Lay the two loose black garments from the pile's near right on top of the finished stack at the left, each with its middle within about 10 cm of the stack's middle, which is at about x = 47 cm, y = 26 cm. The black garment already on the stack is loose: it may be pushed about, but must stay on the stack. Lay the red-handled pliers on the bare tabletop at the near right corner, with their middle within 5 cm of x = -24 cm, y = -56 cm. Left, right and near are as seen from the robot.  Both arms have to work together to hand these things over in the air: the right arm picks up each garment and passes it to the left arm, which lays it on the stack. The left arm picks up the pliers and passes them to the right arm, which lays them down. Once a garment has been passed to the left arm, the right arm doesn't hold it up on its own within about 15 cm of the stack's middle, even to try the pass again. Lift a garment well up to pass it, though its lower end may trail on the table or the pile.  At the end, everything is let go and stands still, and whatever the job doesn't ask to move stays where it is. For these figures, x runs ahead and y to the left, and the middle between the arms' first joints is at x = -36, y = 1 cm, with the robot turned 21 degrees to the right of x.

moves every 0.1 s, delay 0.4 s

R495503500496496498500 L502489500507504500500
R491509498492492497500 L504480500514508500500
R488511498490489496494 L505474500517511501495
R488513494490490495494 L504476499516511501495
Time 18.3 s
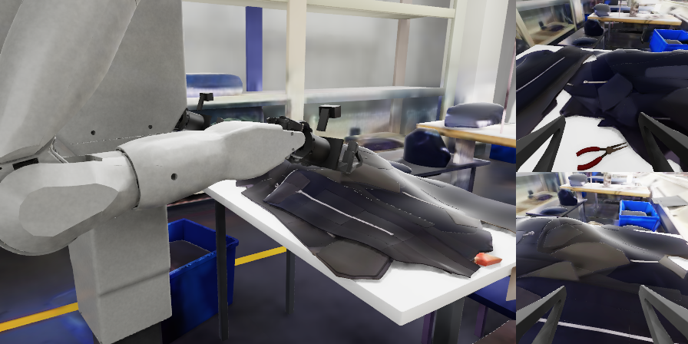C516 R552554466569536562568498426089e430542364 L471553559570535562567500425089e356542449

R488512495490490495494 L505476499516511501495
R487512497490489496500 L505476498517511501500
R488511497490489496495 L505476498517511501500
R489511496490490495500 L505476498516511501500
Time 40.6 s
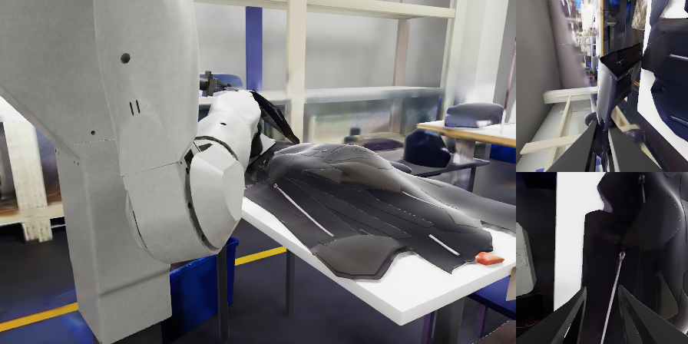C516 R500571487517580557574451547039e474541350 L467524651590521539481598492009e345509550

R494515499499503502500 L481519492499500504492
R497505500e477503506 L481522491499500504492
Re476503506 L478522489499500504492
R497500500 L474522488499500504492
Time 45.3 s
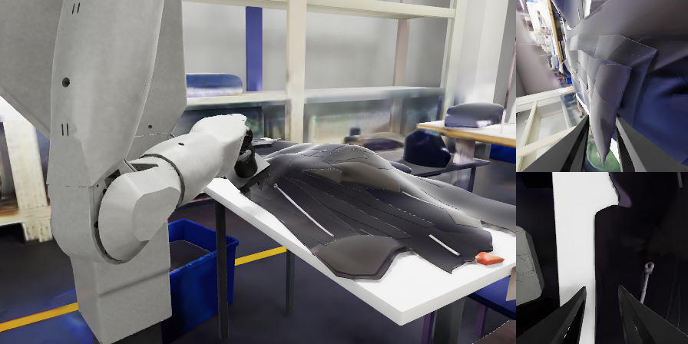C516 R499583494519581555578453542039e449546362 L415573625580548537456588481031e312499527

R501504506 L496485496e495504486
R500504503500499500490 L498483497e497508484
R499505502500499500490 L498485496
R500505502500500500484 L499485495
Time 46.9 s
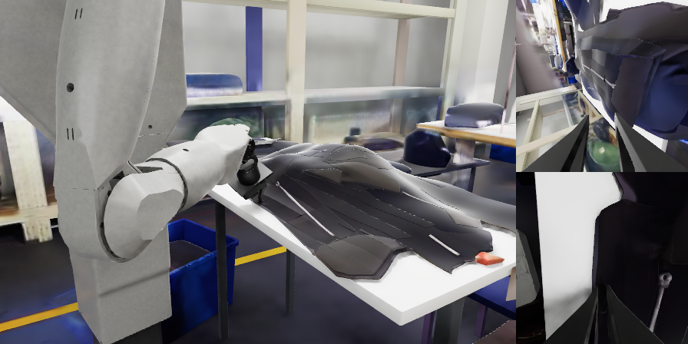C516 R501590496520582554577453543010e449547366 L409557622580547537457588481031e309505512

L502498500
L501497501
L501498500
L501498500
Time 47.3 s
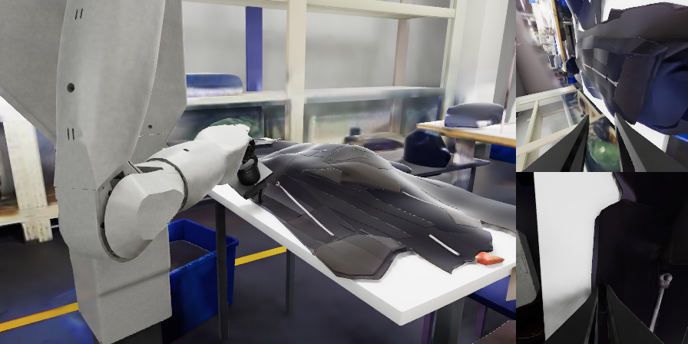C516 R501590496520582554577453543010e450547366 L408555622580548537456588481031e310508510

L501498500
L501498501
L501498501
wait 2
R499495500 L509490492500503498500
R499489500 L518481484500505497500
R499486500 L521480481500506496500
R502469503 L524478477500507496505e503508493
R504454505 L527475474500507495505e504509492
R507445510 L529472473500507494505
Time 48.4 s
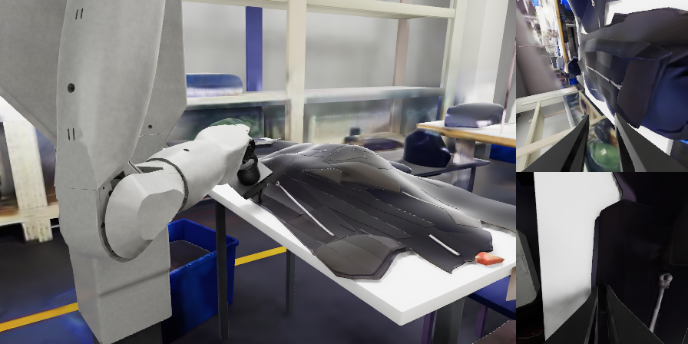C516 R500589496519582554577454544010e450547366 L412550619583545534459589483031e310508510

R508445511 L532469472500508493500
R508444513502500497491 L531470472500508494500
R509440515504500494491 L531471473500508495500
R511438518505500493491e505506530 L531471472500508495500
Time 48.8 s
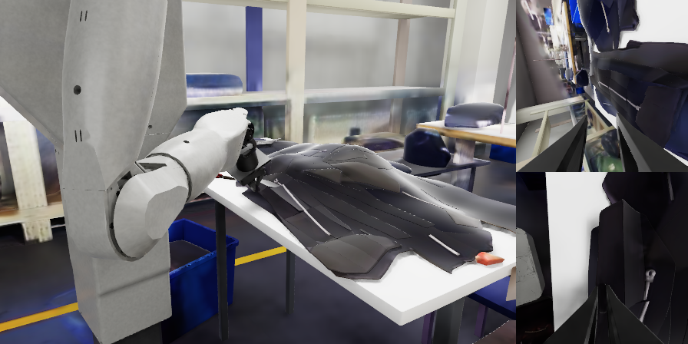C516 R499579497517583553578455544010e452548367 L421542611587541526461591487035e310509509

R510439518505500494491e500506537 L531471472501509495500e505503506
R506439521505500495491 L531470472501509494506
R506438522505499495491 L532470473500508494506
R512437522506495494491 L532470472500508494505
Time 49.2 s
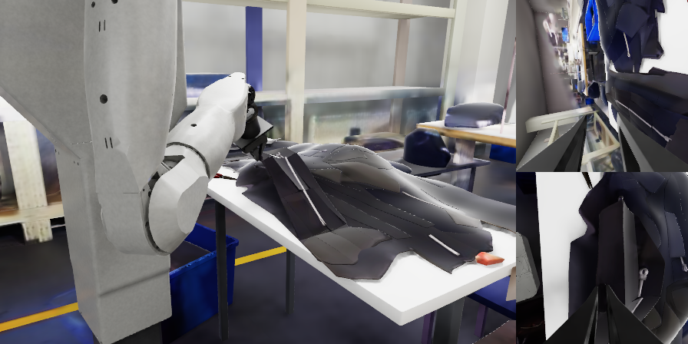C516 R502558502521581554576451544010e460550375 L433530600593532517469595490037e311509509

R513438522506492494491 L531470473501508495500
R512439522505489494491 L531469474501508495500e505493521
R511439523506488494491e538493544 L531469474501508495500e506491524
R511441521506488495491e540490541 L532469473501509494505
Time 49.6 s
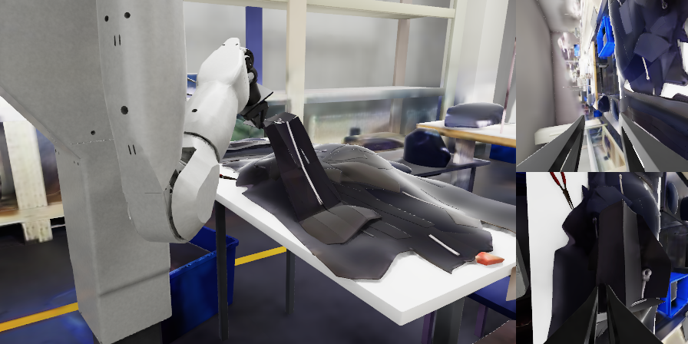C516 R504535510524577559571445544009e466551391 L447516587597523503477597495043e313509514

R509445519505487496491 L532468474501508494505
R508451516504486496491 L531468474501508494505
R509455515504486497491 L531467474501508494500
R507457514503485498492e553477522 L531466475501508494500
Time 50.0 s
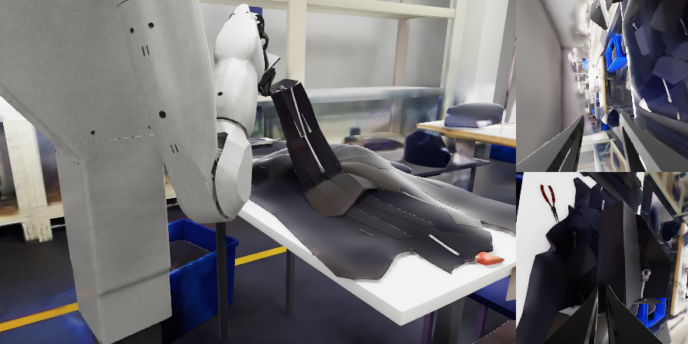C516 R507514519518573566559438552009e481549406 L460505575598516492484599498045e315508521

R506457514503486498492e560472518 L531466475501508494500e518492531
R510455513503485496492e561468517 L530466476501507494500e520493531
R509468507502490496492e547474508 L519478486501504496500
R508467508502490497492e542473510 L517478488501504496500
